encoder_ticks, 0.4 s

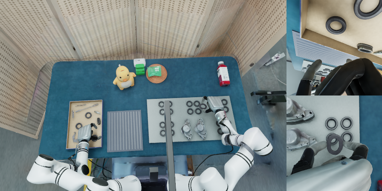R joints 41 -66 -4 -86 -54 51 4, 443 -353 103, 6 31 -95, 100 -6 4, 36, tips 23 97 116, 18 129 142, -2 80 88, -16 86 79, -35 85 78. L joints -26 -69 7 -114 46 74 11, 309 320 77, 21 -62 -76, 89 44 -12, 54, tips -8 84 128, 4 128 154, 10 74 84, 22 85 73, 39 88 65. Camera 58 49 1342, 36 -2 -93, -4 -100 0
2514,1297,1999,1069,1432,2623,2094,36,23,97,116,18,129,142,-2,80,88,-16,86,79,-35,85,78,1750,1264,2132,747,2571,2889,2175,54,-8,84,128,4,128,154,10,74,84,22,85,73,39,88,65

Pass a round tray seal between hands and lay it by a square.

2570,1157,1962,1255,1717,2574,1922,34,23,97,116,18,129,142,-2,80,88,-16,86,79,-35,85,78,1799,1154,2182,858,2609,2986,2276,61,-8,85,128,4,127,154,10,74,84,22,85,73,39,88,65
